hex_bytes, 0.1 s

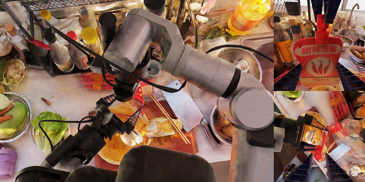R -21 802 174, -11 98 -17, 37 20 91, 34. L -20 901 169, 67 18 72, 74 -9 -66, 80. Camera 1096, 0 98 22, 100 0 0

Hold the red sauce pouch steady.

800800800800800800B9E8008008008008008009BA
